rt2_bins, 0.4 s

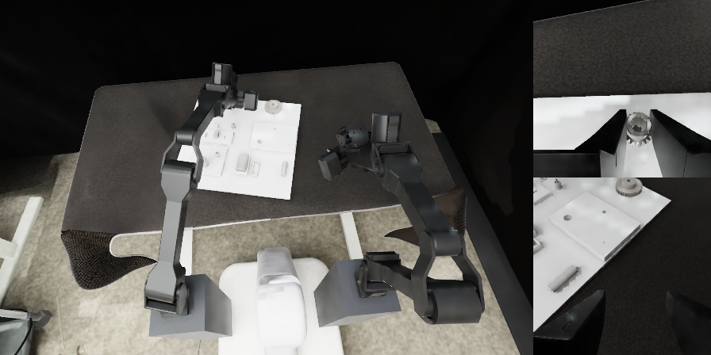R 331 -204 166, 68 34 -65, 45 -89 0, 38. L 651 71 55, 70 -19 -68, -26 -96 0, 12. Camera -116 7 841, 49 -2 -87, -9 -100 -2

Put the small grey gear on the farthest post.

0 128 128 128 128 128 128 140 128 127 123 127 128 129 255
